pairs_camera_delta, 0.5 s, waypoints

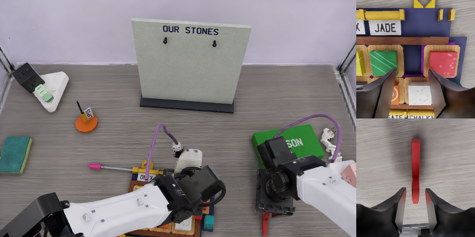R 227 234 828, 2 39 92, 99 12 -7, 29. L 8 208 834, 3 0 100, 99 11 -3, 48. Camera 861, 1 -54 -84

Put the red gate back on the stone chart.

R: position x=-1 y=-1 z=+1 rotation rx=+0.3 ry=-0.2 rz=+0.2 grip=-29 | L: position x=+5 y=-10 z=-9 rotation rx=+1.4 ry=+1.4 rz=-1.1 grip=-1
